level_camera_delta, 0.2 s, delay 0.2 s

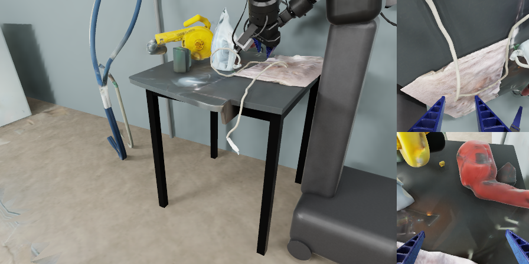R 308 231 1416, -73 60 32, 42 2 91, 103. L 222 230 1014, 13 85 51, -62 -34 71, 40. Camera 357, -1 47 88, 100 3 0

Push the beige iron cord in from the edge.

L491506482497492498501
